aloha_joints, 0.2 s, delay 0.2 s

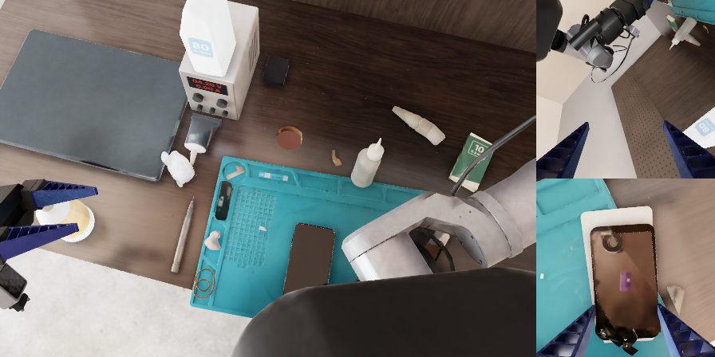R joints -79 -50 90 -139 -63 96 62, 207 -184 28, 16 -32 -93, -66 -74 14, 66. L joints -10 66 -8 -79 159 93 -33, 302 230 244, 0 -100 1, 72 -1 -70, 82. Camera 131 32 777, 33 -4 -94, -11 -99 0
[-0.183, 1.146, -0.135, -1.372, 2.772, 1.621, -0.568, 0.79, -1.388, -0.867, 1.578, -2.420, -1.094, 1.678, 1.088, 0.64]

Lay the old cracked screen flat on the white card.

[-0.183, 1.146, -0.135, -1.372, 2.772, 1.621, -0.568, 0.79, -1.419, -0.863, 1.612, -2.415, -1.098, 1.657, 1.099, 0.61]
